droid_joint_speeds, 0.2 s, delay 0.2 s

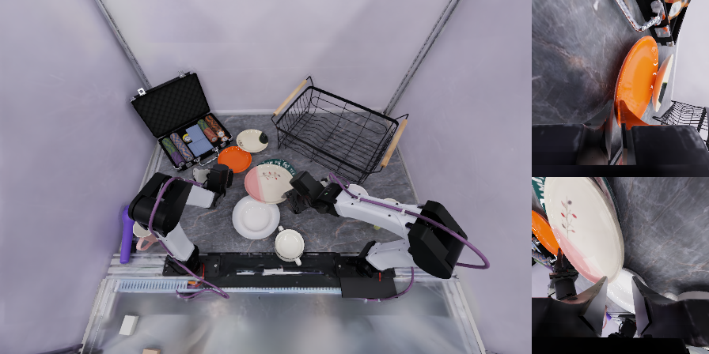R joints 48 81 46 -25 10 106, 224 -41 82, 46 26 -85, -74 -42 -52, 34. L joints -20 100 30 33 -25 -89, 388 204 22, 82 15 -56, 58 -22 79, 7. Camera -110 15 851, 49 3 -87, 1 -100 -3

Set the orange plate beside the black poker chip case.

[0.00, 0.00, 0.00, 0.00, 0.00, 0.00, 0.59, -0.05, -0.20, -0.25, 0.04, -0.04, -0.03, 1.00]
